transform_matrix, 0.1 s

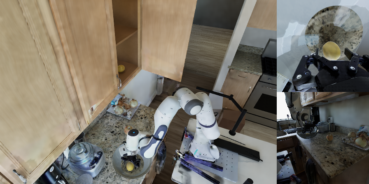R 432 395 34, 1 18 -98, -100 -1 -1, 87. Camera 114 932 1273, 33 -70 -64, -91 -42 0
matrix: 0.009 -1.000 0.006 0.432 -0.984 -0.008 0.177 0.395 -0.177 -0.007 -0.984 0.034; gripper: 0.087

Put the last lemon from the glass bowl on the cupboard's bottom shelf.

matrix: 0.008 -1.000 -0.002 0.431 -0.985 -0.008 0.172 0.396 -0.172 0.000 -0.985 0.032; gripper: 0.048
